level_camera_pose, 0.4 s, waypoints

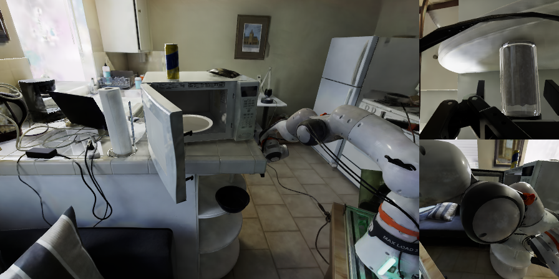R 179 714 1137, -86 47 18, -20 -1 -98, 70. Camera 767, 1 42 91, 100 -2 0
R545678534414547518480499402070

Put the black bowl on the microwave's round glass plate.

R559670525414548518478496403070
